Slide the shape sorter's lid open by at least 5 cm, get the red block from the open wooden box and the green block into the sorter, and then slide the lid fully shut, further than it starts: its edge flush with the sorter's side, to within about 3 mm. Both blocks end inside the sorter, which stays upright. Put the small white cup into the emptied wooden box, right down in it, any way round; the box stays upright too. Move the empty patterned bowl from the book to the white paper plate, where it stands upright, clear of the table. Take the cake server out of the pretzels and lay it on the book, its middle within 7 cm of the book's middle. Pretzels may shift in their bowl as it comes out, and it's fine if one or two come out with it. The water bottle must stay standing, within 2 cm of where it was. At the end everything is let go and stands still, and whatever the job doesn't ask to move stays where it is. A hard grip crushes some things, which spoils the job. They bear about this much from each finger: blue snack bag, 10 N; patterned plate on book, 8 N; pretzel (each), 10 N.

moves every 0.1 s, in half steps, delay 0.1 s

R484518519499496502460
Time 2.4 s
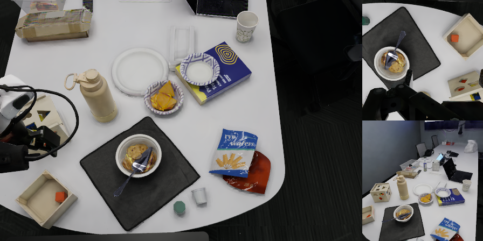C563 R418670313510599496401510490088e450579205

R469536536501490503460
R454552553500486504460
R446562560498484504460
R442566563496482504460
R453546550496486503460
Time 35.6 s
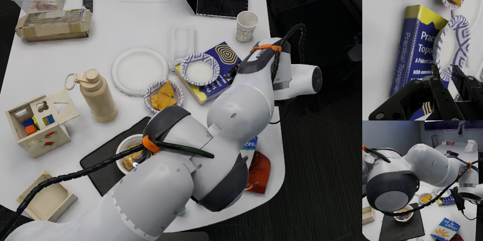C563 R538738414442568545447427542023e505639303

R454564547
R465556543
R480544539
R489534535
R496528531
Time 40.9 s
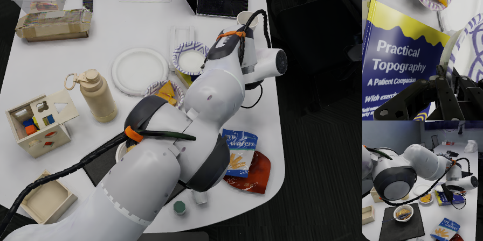C563 R516742429442570543443428540011e496640311

R418518513492486489500
R420516514492484489500
R419514515493484487500
R428512515492486489500
R422512517492486489500
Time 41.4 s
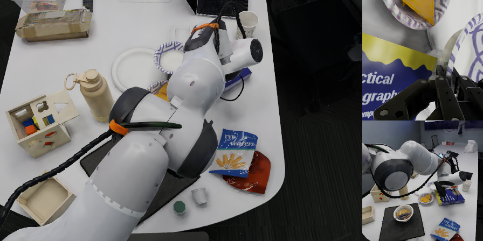C563 R499744432442573536436432536011e490638315

R420514518490486488500
R427514517490486488500
R423516520490486488500
R421516523490486488500
R430514523490488488500
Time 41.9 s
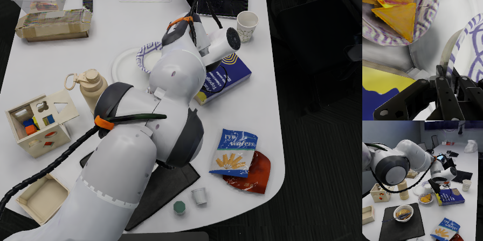C563 R483746435442577528429436530011e483638319

R429518530490488488500
R428524533490488488500
R437526531492490489500
R454548524493492492500
R475562519494496495500
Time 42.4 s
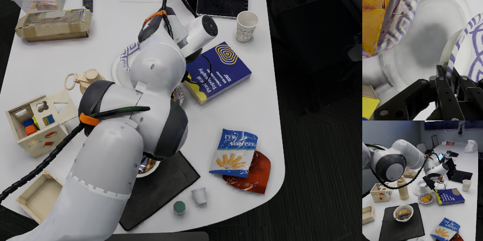C563 R468748438444581520424441525011e475640323

R492568516495498497500
R502566514
R506558514
R504546513
R503536513
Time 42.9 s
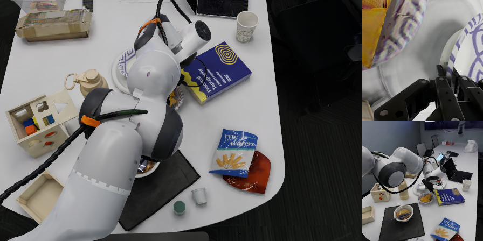C563 R466757439445581519422442525011e473648324

R499530511
R497528510
R498528508
R499530506
R499528506
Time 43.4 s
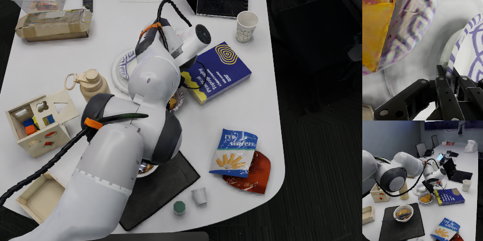C563 R466761440445581519422442524011e473654324

R500522504
R500516504
R500512504495502497513
R500510504495502497513
R500508504494502499510
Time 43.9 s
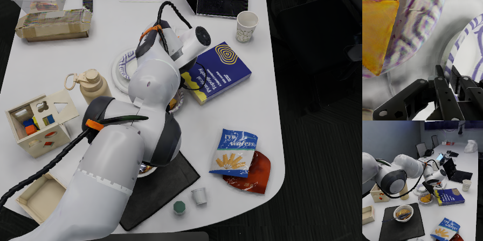C563 R466763439445581519422442524018e472657324

R501504507
R505496516
R507492517
R507492517
R507492517
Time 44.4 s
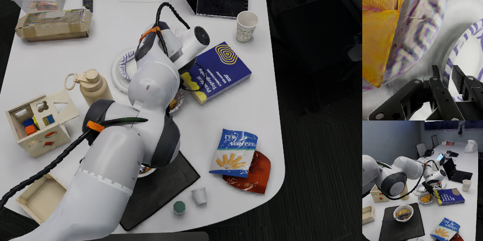C563 R465765438445582516423443527024e472659324

R507492513
R506492510
R504492506
R503492504
R501494503
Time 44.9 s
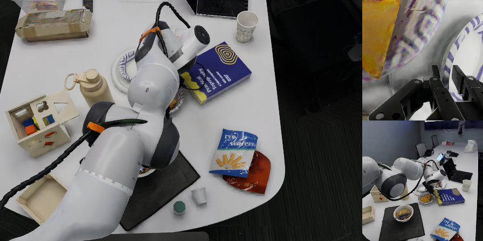C563 R466765440445582517422443526024e471661324

R500494500
R500496500
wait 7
R499498497
hold
hold
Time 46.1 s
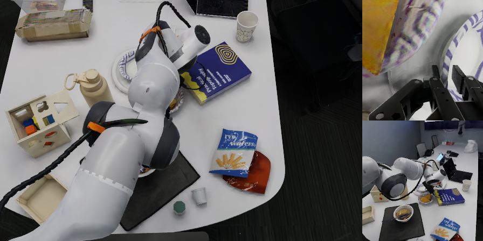C563 R466764440445582518422443526024e471661324

hold
hold
R517476493
R533452487
R544426466499500497512
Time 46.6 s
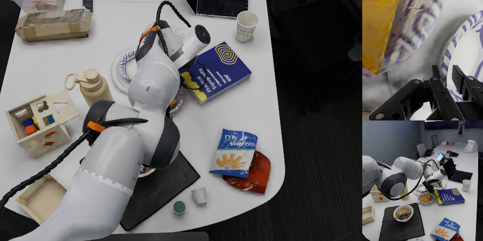C563 R467763440446582518422443527024e472658324

R547406445497498496512
R527416419495496493510
R503432399491496491500
R486450386490496488500
R481470403492496489500
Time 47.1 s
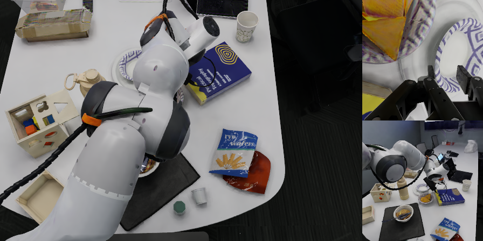C563 R474750433448584516421446530036e477637322

R484474403492496489500
R491472402492498489500
R493470398491498487500
R495472420495498488500
R495470421495498488500
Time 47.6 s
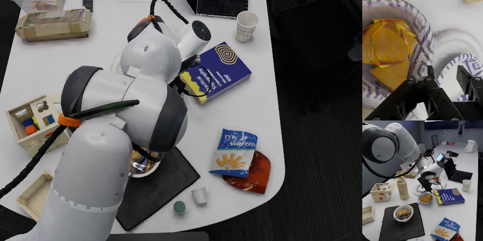C563 R470746416453588510418453533036e475618317

R493470420496498487500
R492470413494500486500
R494474432495500488500
R495472430495500488500
R494472428494502486500
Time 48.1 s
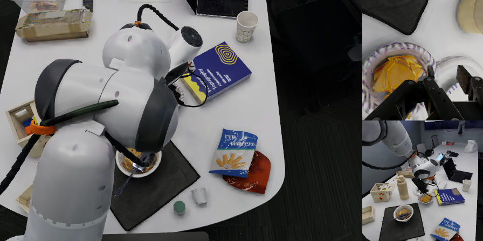C563 R468742400458591505415459534036e471604311

R494472419492502485500
R495476437493502487500
R495474437494504486500
R495474433494504486500
R495474424492504485500
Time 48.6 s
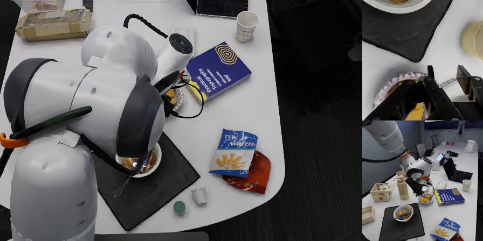C563 R465739385464593500413466536036e466594304

R497476443495504488500
R495472442496504487500
R496472440496504487500
R495472430494502486500
R495474448496502487500
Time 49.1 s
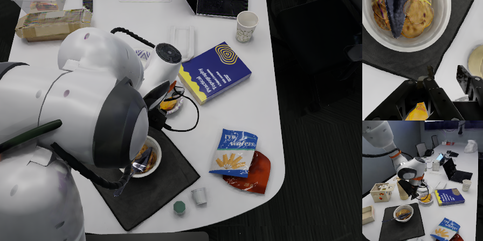C563 R463736370470595495411474539036e461586297

R495472446496504487500
R495470444496504487500
R495470435494504486500
R496472453497504487500
R495472453497504487500
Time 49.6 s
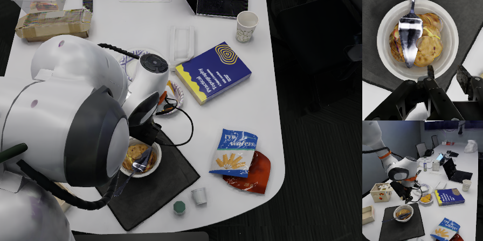C563 R461734354477597489410483540036e457580289

R495470448497504487500
R493470438496504487500
R495472457497504487500
R495470460499504488500
R495470464499504488500
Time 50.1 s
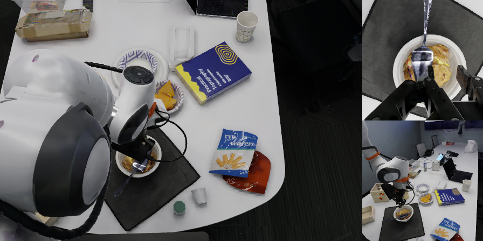C563 R459731339483597484409491541036e453575280

R496472467498504490500
R497474474500504491500
R499476484502504492500
R502480501503502495500
R503482508503502495500
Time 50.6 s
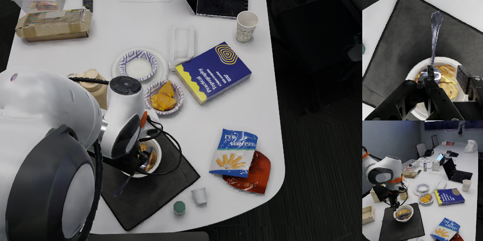C563 R458729328488597481409497542036e451571271

R503482513503502495500
R503484513503504495500
R502484514
R502484514502504496500
R504484515
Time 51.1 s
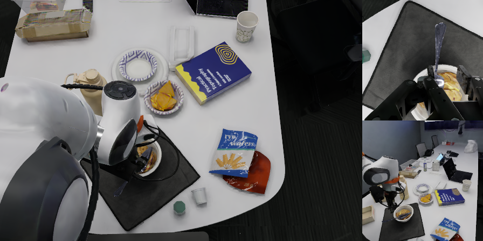C563 R457728324490597480409499542036e451570268

R502484519
R504484524
R504486529
R505486531
R504488533
